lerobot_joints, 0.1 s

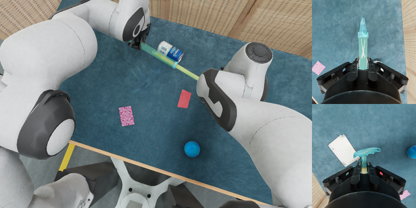R joints -2 16 4 -126 -2 142 66, 553 -232 110, -1 0 -100, -96 29 0, 16. L joints -7 34 -2 -97 1 130 -127, 668 142 115, 0 -1 -100, 95 -30 0, 23. Camera 244 -45 905, 23 6 -97, 27 -96 0
{"right_j1.pos": -2.0, "right_j2.pos": 16.2, "right_j3.pos": 3.9, "right_j4.pos": -126.4, "right_j5.pos": -2.1, "right_j6.pos": 142.4, "right_j7.pos": 65.5, "right_grip.pos": 19, "left_j1.pos": -7.0, "left_j2.pos": 33.8, "left_j3.pos": -2.4, "left_j4.pos": -96.8, "left_j5.pos": 1.4, "left_j6.pos": 130.4, "left_j7.pos": -127.1, "left_grip.pos": 27}

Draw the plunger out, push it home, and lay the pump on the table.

{"right_j1.pos": 2.1, "right_j2.pos": 19.5, "right_j3.pos": 5.4, "right_j4.pos": -120.7, "right_j5.pos": -2.5, "right_j6.pos": 139.9, "right_j7.pos": 71.0, "right_grip.pos": 0, "left_j1.pos": -7.6, "left_j2.pos": 34.2, "left_j3.pos": -2.1, "left_j4.pos": -96.5, "left_j5.pos": 1.5, "left_j6.pos": 130.4, "left_j7.pos": -128.4, "left_grip.pos": 1}
